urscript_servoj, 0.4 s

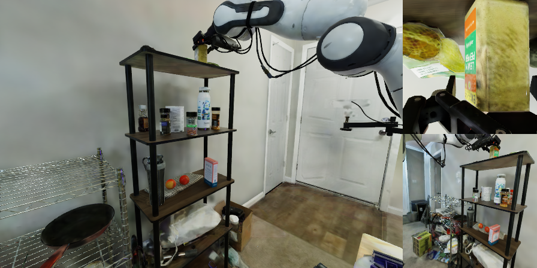R joints -5 21 0 -52 1 143 1, 829 -66 435, 92 -8 -39, 8 100 0, 88. Camera 126 541 149, 74 -65 -17, -66 -75 1
servoj([-0.0844, 0.3741, -0.0043, -0.9086, 0.0100, 2.4908, 0.0187])
rq_move(0)

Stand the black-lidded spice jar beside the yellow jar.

servoj([-0.0837, 0.1307, -0.0043, -1.2539, 0.0091, 2.5921, 0.0168])
